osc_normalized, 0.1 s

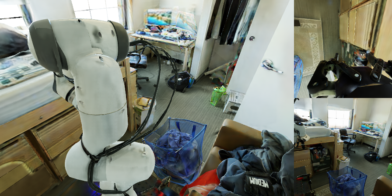R 232 491 898, 2 48 -88, 2 88 48, 89. Camera -141 -230 1526, 66 47 -59, 58 -81 0

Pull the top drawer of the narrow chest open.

[-0.041, 0.093, -0.114, 0.023, -0.007, 0.005, -0.99]
